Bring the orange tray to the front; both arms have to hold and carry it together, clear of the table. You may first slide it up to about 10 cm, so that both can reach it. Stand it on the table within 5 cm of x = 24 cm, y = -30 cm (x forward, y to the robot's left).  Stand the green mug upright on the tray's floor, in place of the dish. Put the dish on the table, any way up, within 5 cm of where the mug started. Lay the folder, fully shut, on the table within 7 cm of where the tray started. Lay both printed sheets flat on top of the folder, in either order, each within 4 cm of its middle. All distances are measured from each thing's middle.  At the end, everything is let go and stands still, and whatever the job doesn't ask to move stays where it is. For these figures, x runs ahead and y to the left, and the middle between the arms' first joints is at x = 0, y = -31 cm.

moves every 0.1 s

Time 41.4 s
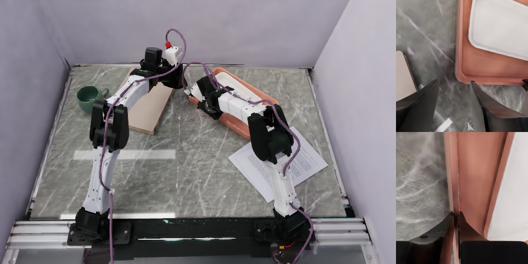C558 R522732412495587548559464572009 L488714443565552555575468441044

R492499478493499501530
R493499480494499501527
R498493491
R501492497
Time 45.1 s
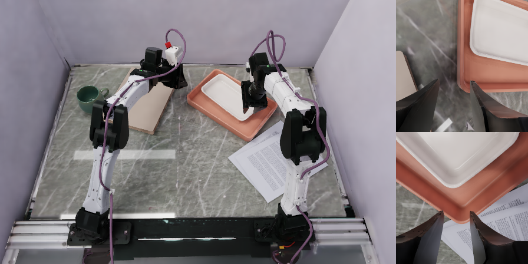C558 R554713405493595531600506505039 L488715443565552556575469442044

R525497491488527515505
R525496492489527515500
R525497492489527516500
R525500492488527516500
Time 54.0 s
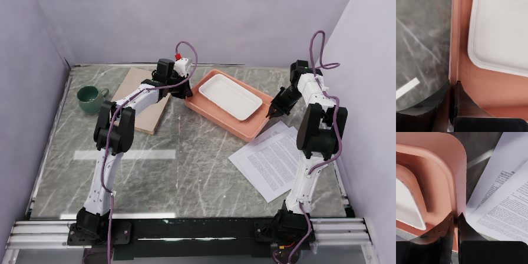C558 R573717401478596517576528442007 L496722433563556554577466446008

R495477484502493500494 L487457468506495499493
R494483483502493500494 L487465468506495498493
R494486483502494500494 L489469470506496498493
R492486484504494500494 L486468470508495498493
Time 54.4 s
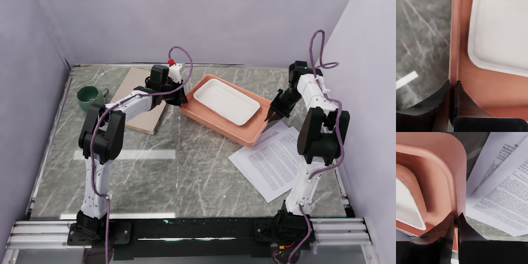C558 R570714393476596513580527446007 L491718421559558556580466451008

R491486487506493500494 L485466472509495498493
R490488490506493500494 L484469473510494498493
R490491497506491500494 L483471473510492499493
R491494503506488500494 L483475472510489499493
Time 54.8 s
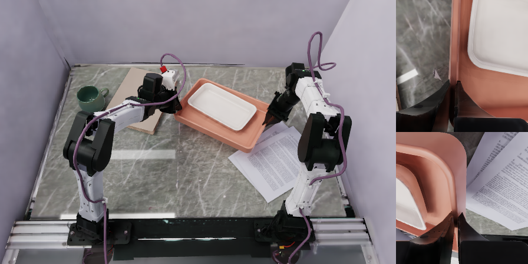C558 R565711388475596513583528452007 L485715410555557561583466456008

R492497504505486500494 L482478468509487499493
R495498505504489500494 L487480476508490499493
R492498502504490500494 L487481476508491499493
R490499500504490500494 L486482475508492499493
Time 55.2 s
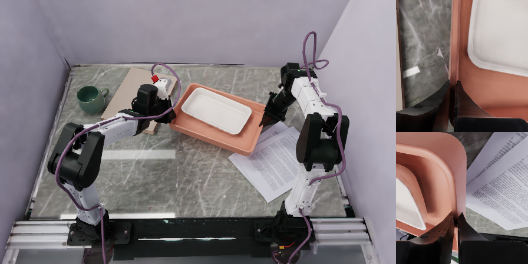C558 R562711386473596511588529461007 L480714400548557567588467465008

R487500497503489500494 L482484469508490499493
R484499495503489500494 L481483465508490500493
R484498495504489500494 L482482466508490500493
R485498494504489500494 L483483467508491500493
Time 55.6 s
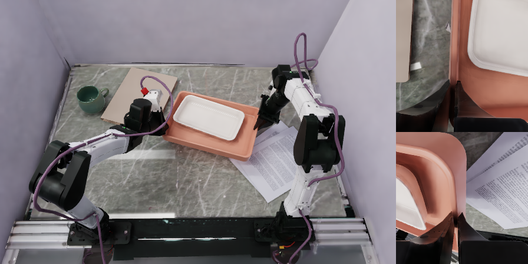C558 R556711383472596508591529471007 L473714387540557572591468475008

R484499494504489500494 L483485467508491500493
R483500494503489500494 L482487465508490500493
R483502494503489500494 L483489465507490500493
R482502493502489500494 L483490464506490500493
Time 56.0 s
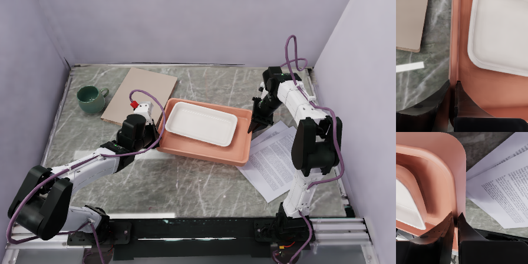C558 R550711379471596506594529482007 L467713375532555577594469484008

R481503492502489500494 L483491463505490500493
R481502493502490500494 L483492464505490500493
R480503492502489500494 L483493463504490500493
R479503492502489500494 L483495462504490499493
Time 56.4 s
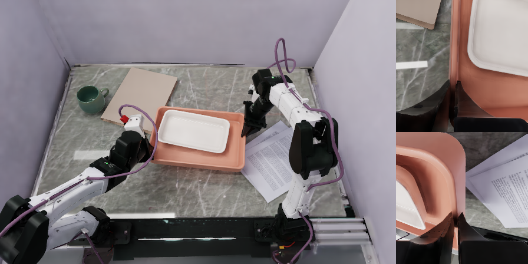C558 R543711375471596503595529492007 L461713363523554581595470493008

R480504493502490501494 L485496463503490499493
R479504495501488501494 L486497461503488499493
R478504497501487501494 L487498460502487499493
R479504499501487500494 L488499462502487499493
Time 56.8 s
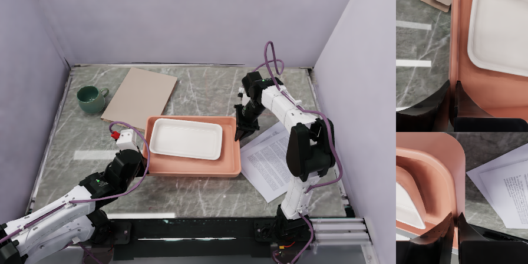C558 R537711371471596500596529502007 L456712350514552584596471502008

R477512496501489500494 L485507463501488498493
R475519494501491501494 L482516464500490499493
R479521495501493501494 L484517472500492499493
R483533496501496501494 L486527479500494500493
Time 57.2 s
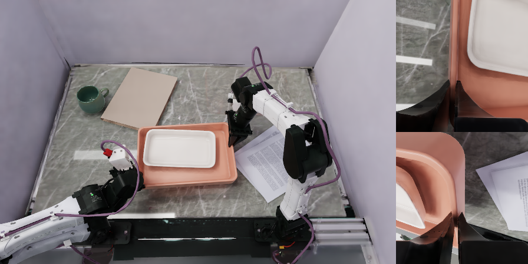C558 R531715366472596497595529510007 L452716340509551585595470508008

R487539500502498501494 L488534487500496500493
R489539503503498501494 L491534492501497499493
R490538506504498502494 L492533495502497500493
R491537509504498502494 L493531496503497500493
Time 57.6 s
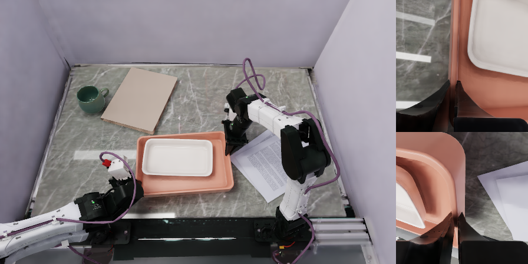C558 R530724362472596496595528509007 L450726336509552585594468509008

R492536510504498502494 L495527498503497501493
R492533512504498502494 L495524500502497501493
R493524513504498502494 L496513502502497502493
R494516514504498502494 L497506503503497501493
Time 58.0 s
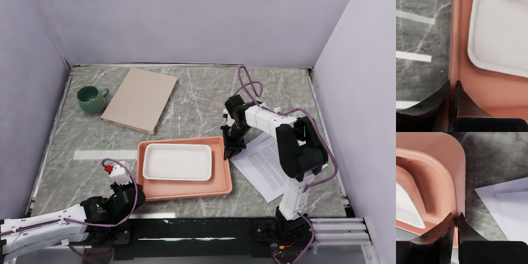C558 R529731362472596496595528510007 L450733335509552585594468510008

R494511513504498502494 L496502502503498501493
R495510511503498502494 L497502501502498501493
R495510511502498501530 L497503501502498501529
R495510510502498501530 L497503501502498501529
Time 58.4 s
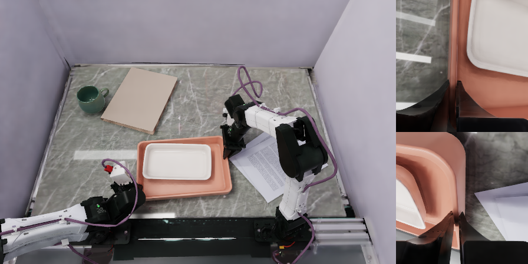C558 R529732364471596499595529511022 L450733336509551585594468509022

R496509509501498501527 L496503501502498501526
R498506502 L494501502501497501500
L494499503501497501500
R500498498 L496498502501497500500
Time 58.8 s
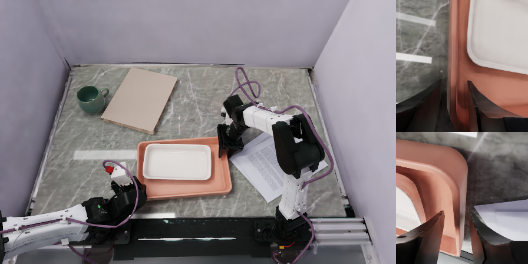C558 R528734366471596500595529513036 L450734335509551585595469509036

R500497497 L497499502
R505486496 L491477494
R509475494 L485456487
R510471494 L486457487
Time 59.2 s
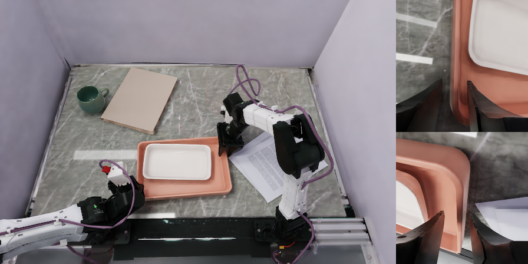C558 R528732367471596499595529513036 L449726334510549587593465509036

R509472495 L488470491
R508474494 L482499494497498509500
R507477494 L486508495496499509500
R506479494 L492503496498500505500
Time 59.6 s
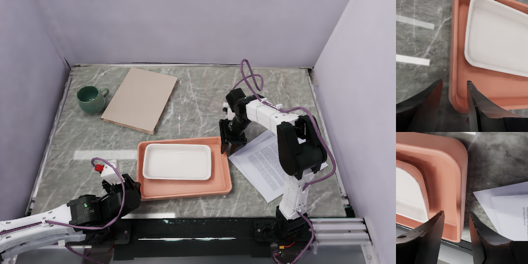C558 R530727367472596498595528513036 L447722333508549587594467510036

R505480495 L496501497498500503500
R505480496 L498499498
R504481496 L500497499
R503483497 L502496500
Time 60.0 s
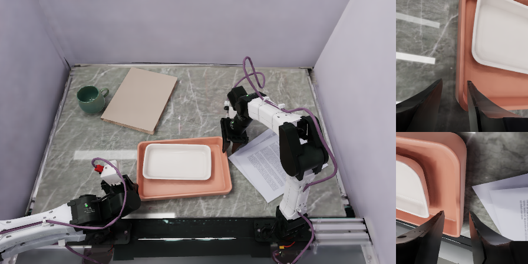C558 R531725367472596498595528513036 L445723332506551586595470511036

R502486497 L503495501
R502488497 L503497500
R501488497 L503498500
R501489497 L503498500
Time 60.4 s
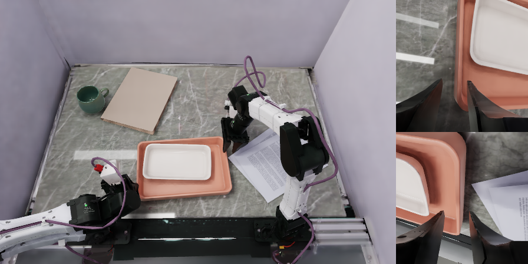C558 R531724366472596497595528513036 L445723332506551586595470511036

R501489498 L502499500
R500493498
R500498498
hold
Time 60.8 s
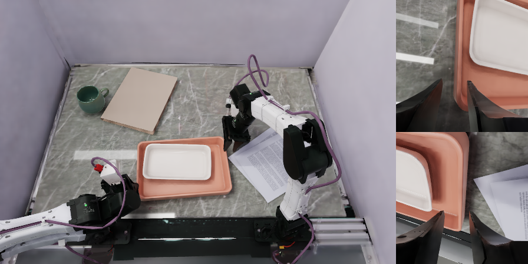C558 R531721366470596499595529513036 L445722332506551586595469511036

R500502500
R500502500
R500502500
R500502500
R500502500
R500502500
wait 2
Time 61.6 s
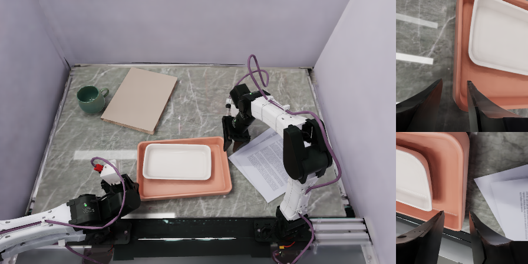C558 R531721366470595499595530513036 L446722332507550586594469511036

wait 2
R496499495503504502500 L493497512498500502500
R492496490507507504500 L487492525496499504500
R489493485510510507500 L481488536494499505500
R489490490510509507500 L491491527495505506500
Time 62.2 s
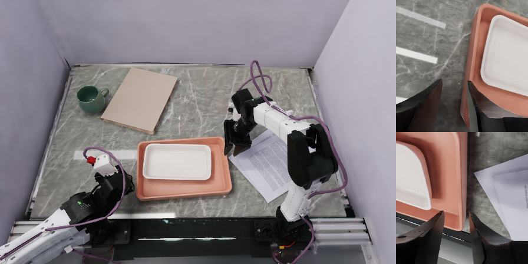C558 R532721361469595503595531509036 L438721340495554584592471524036

R484487496512510508500 L500488527494512505500
R482490497513511508500 L503485530495514504500
R482493491512512509500 L494482539494509504500
R485493493511510507500 L497483532497508503500
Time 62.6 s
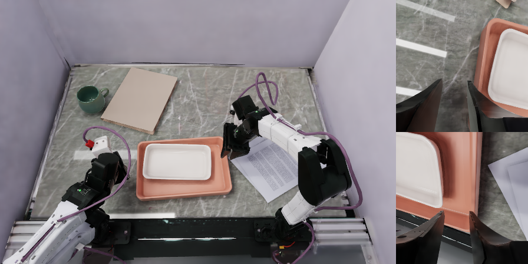C558 R528718357463592514593537505036 L434718348494562579595479524036

R485490498513511507500 L499482534498509502500
R486490500514513507500 L497481536499508502500
R486492495514514507500 L488478543498505503500
R489492499512512506500 L491482536499504502500
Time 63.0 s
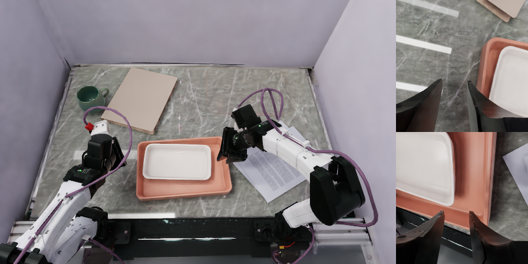C558 R524715353458587525590543502036 L431715357494566575596483523036

R491493506509509505500 L490485534499504503500
R495497511506507503500 L488486534498504503500
R498502509504505501500 L481480542498502504500
R499503507504504500500 L484483535499501503500
